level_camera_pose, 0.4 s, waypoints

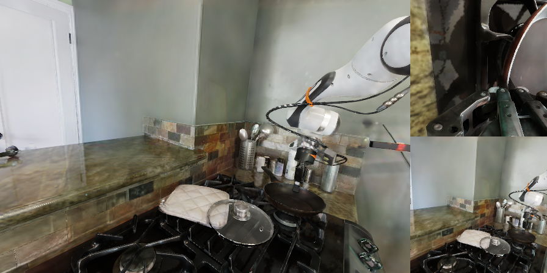R 392 317 650, -30 88 -36, -56 -47 -69, 4. Camera 400, 1 19 98, 100 -7 0
R598579412470588464444453431004

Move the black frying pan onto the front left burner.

R598580411470588464444453432000
